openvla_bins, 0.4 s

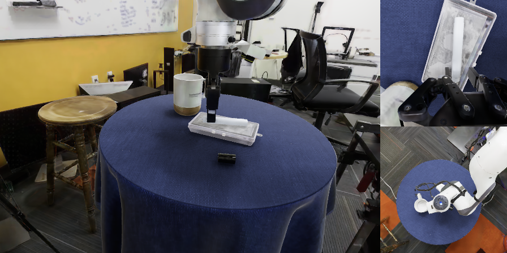R 55 -30 548, 0 90 43, -9 43 -90, 40. Camera 263, 4 -89 -45

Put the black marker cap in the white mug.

122 148 87 125 149 84 117
